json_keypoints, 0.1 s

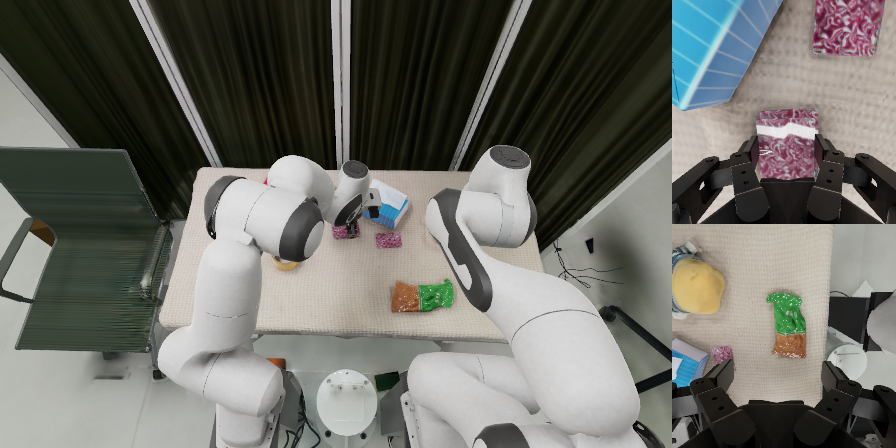R 328 -257 306, -2 2 -100, -100 3 2, 85. L 526 0 18, 2 1 -100, -99 -17 -2, 53. Camera -119 20 1151, 50 2 -86, 5 -100 1
{"right": {"points": [330.0, -260.0, 425.9, 380.1, -258.8, 304.9, 275.2, -256.1, 307.0]}, "left": {"points": [523.2, -1.7, 138.2, 490.0, -6.1, 17.3, 561.8, 6.2, 19.1]}}

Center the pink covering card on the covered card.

{"left": {"points": [523.2, -1.9, 138.5, 507.0, -4.8, 18.6, 539.2, 1.2, 18.5]}}
